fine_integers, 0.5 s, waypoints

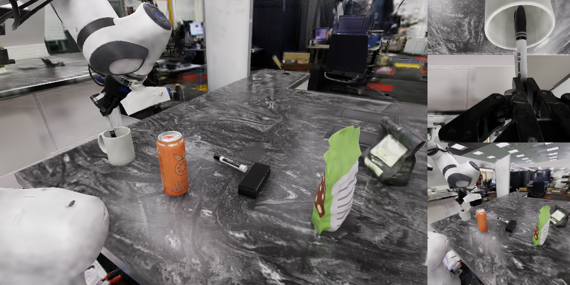R 304 326 163, -12 69 -71, -99 -14 2, 10. Camera 15 -350 397, 66 59 -47, 65 -76 -3
30426,32642,16275,-19063,16652,8029,1017

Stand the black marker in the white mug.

30868,32090,13507,-18946,16694,7730,38
